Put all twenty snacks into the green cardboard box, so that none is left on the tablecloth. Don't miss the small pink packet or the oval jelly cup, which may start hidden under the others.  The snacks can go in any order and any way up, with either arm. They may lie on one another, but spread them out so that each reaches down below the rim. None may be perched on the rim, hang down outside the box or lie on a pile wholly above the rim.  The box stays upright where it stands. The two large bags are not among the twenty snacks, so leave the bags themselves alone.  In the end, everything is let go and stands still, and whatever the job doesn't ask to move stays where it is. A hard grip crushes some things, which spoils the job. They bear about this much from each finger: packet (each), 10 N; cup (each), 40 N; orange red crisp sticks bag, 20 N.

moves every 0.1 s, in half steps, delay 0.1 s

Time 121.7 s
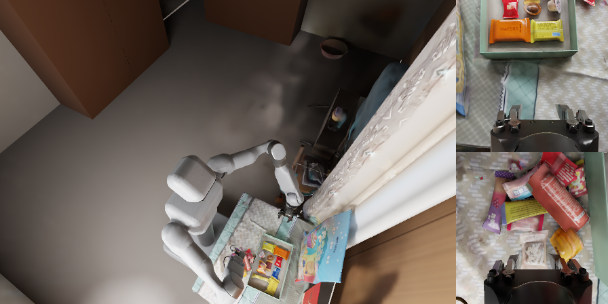C557 R511963304500600500586500450047e500807265 L598934381491598483409498541056e567795445

R500500500500500500495
hold
hold
R500500500500500500508
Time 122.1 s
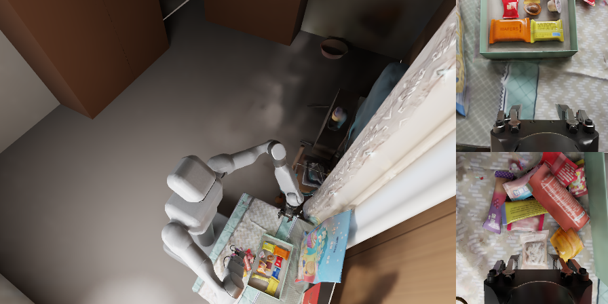C557 R511963304500600500586500450044e500807265 L598934381491598483409498541056e567795445

hold
hold
R500480500
R500460500
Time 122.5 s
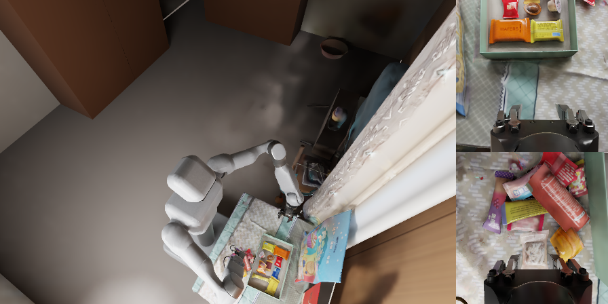C557 R511963304500600500587500450044e500806265 L598934381491598483409498541056e567795445

R503428501
R504408503
R526410493505496497500
R545420483511494494500
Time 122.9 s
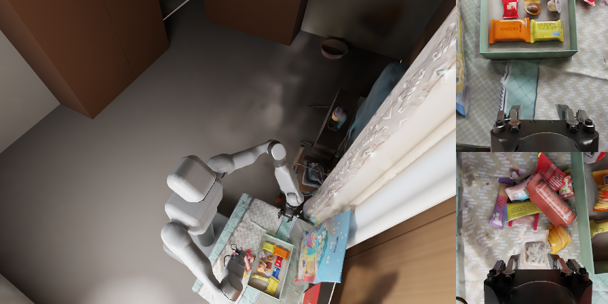C557 R513949303500600500587500450044e498795262 L598934381491598483409498541056e567795445

R535454481506498494500e490446499
R511486492e503478505
R495500503
R497498504
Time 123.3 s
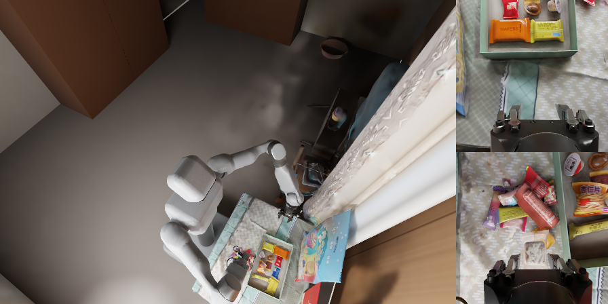C557 R518941300503600504587499452044e496785262 L598934381491598483409498541056e567795445

R497498504
hold
hold
hold
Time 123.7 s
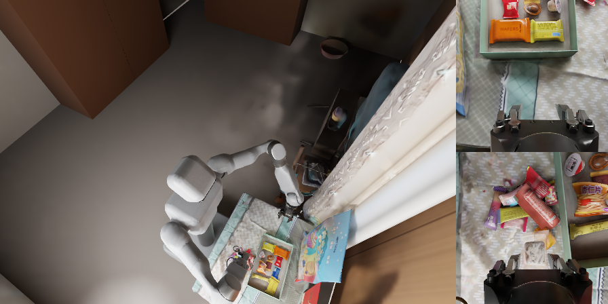C557 R518941301502600504587500452044e496785262 L598934381491598483409498541056e567795445

R527496488505496497500
R554492473511492494500
R597492443509494491500
R618496432507494492500
R631508427507494492500e501538493
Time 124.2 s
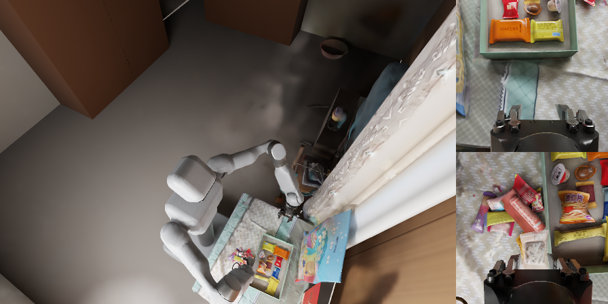C557 R530940296505599512590501456044e495785261 L598934381491598483409498541056e567795445

R628522429507494492500e502562492
R595554444505498493500
R565578460502498495500
R525574484
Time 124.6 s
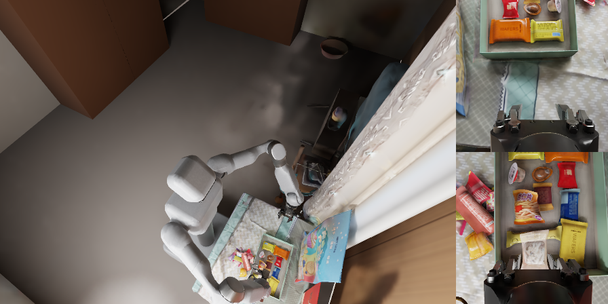C557 R552947285509598517592499460044e497795262 L598934381491598483409498541056e567795445

R509554488e496560500
R504532495e489542492
R501524497
R503512496500502500514
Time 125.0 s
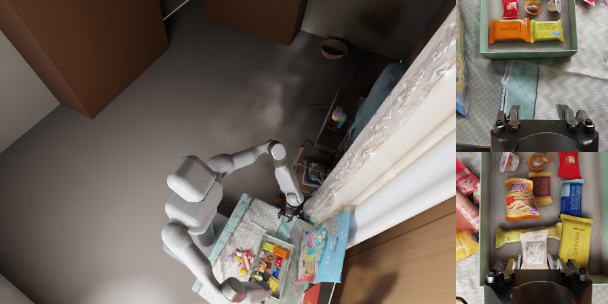C557 R554957284509598517592498461044e498807263 L598934381491598483409498541056e567795445

R501506497500500500512
R500502500500500500508
hold
hold
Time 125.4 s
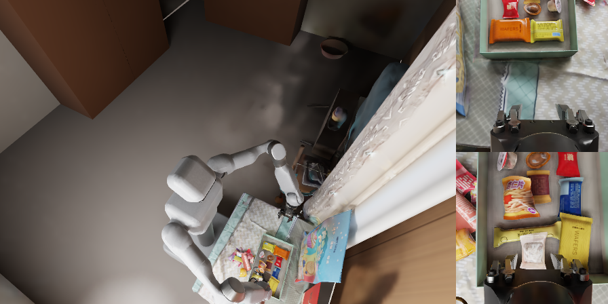C557 R554958283510598517592498460056e498808263 L598934381491598483409498541056e567795445

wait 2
R500486500
R502470499
R499442503499494498500
R494422510499490498500
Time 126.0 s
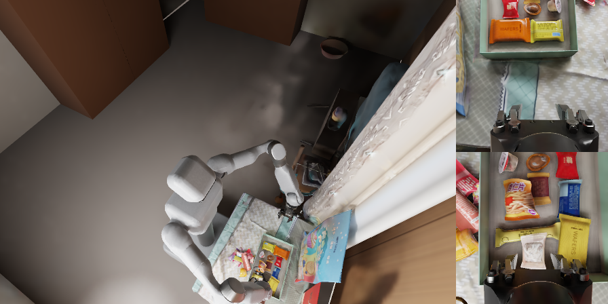C557 R554954283509598517592498461056e497804262 L598934381491598483409498541056e567795445

R477426542496474497500e483436484
R459440572492462498500e489442492
R446466602492458502500
R442486606491454505500
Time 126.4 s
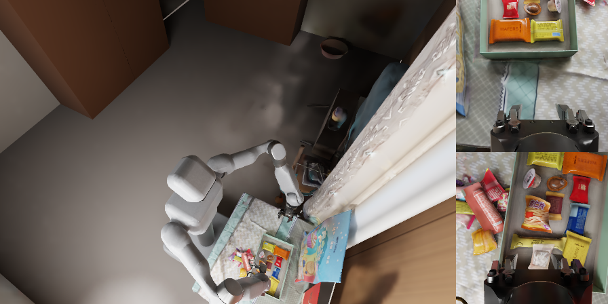C557 R549941292508599514598495480056e496793261 L598934381491598483409498541056e567795445

R437508602486454512500
R438518592482456517500e549520553
R454532570482454521500e549546558
R463548549485456526500
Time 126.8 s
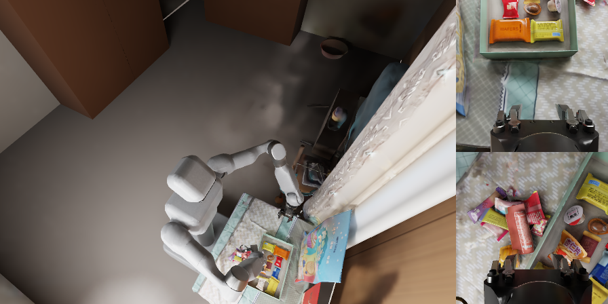C557 R537942311495600503599504514056e505793271 L598934381491598483409498541056e567795445

R486544521490474515500
R497536504496494502500e495552496
R497528490e478552467
R494520501
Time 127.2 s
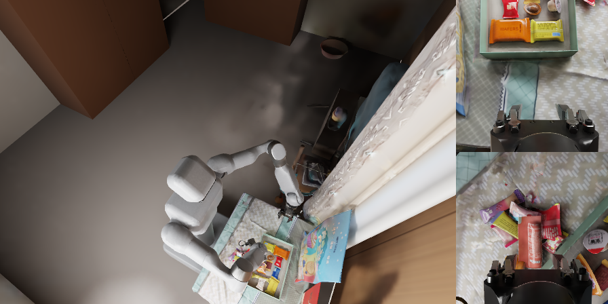C557 R534950315487599495595514529056e511802278 L598934381491598483409498541056e567795445

R501508502
Re493510492
Re493508492
hold
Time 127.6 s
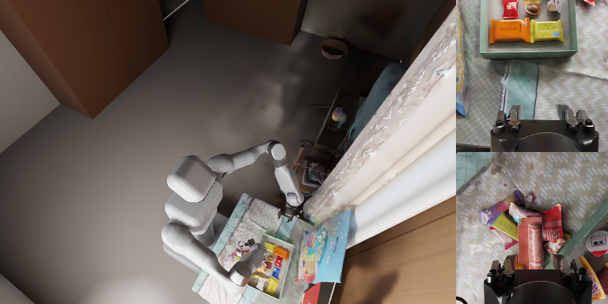C557 R534952316487599496595514529056e509806276 L598934381491598483409498541056e567795445

hold
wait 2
R497504504498502505500
R495508507496502509500
R496510514498502508500e498536505
